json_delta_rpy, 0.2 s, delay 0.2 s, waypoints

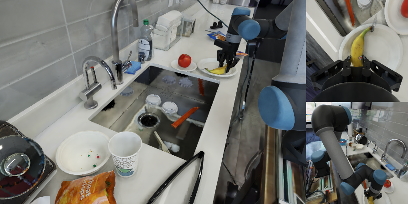R 355 -425 31, 0 1 -100, 85 -53 0, 35. Camera 292 603 512, 33 -72 -61, -89 -46 5

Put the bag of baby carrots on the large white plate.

{"arm": {"position": {"x": -0.4, "y": -0.8, "z": 11.8}, "rotation": {"roll": -0.2, "pitch": -0.2, "yaw": 0.4}, "grip": 0.56}}
